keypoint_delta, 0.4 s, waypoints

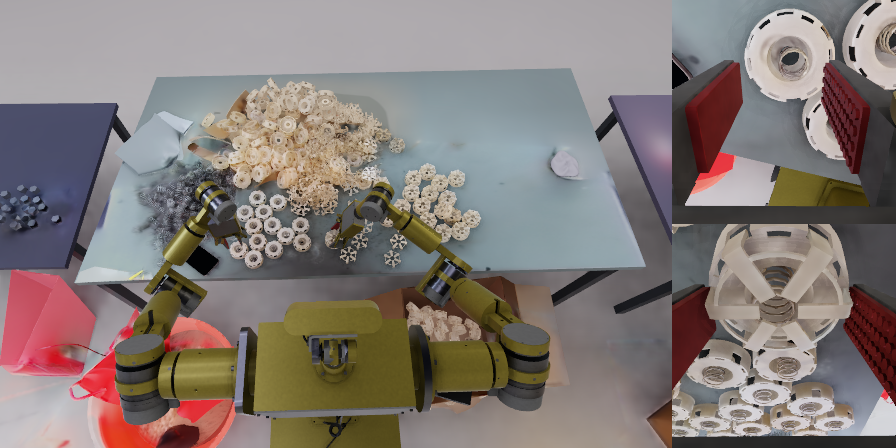R -3 1298 620, -41 91 2, -7 -1 -100, 62. L -355 1287 591, -1 100 1, 96 1 29, 41. Camera 1367, 0 89 46, 100 0 0

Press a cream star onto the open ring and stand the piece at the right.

R650502510490498450499497533 L499504500507498499498500497
